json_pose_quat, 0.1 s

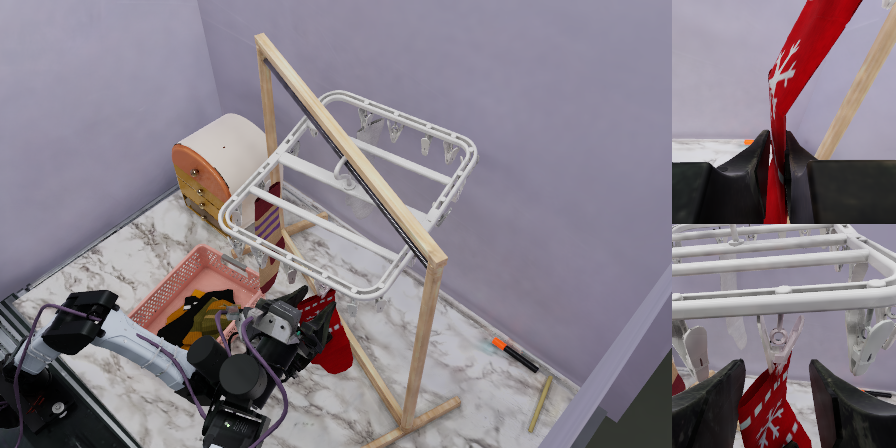R 363 -190 437, 94 17 30, 18 -98 -1, 50. L 379 -186 308, 87 -27 40, -42 -84 35, 12. Camera -86 -638 1371, 48 43 -76, 67 -74 0
{"right": {"position": [0.363, -0.190, 0.437], "rotation": [0.078, -0.589, -0.049, -0.803], "gripper": 0.050}, "left": {"position": [0.379, -0.186, 0.308], "rotation": [0.285, 0.546, 0.024, 0.787], "gripper": 0.012}}

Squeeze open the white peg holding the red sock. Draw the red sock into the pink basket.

{"right": {"position": [0.369, -0.192, 0.459], "rotation": [0.074, -0.567, -0.035, -0.819]}, "left": {"gripper": 0.000}}
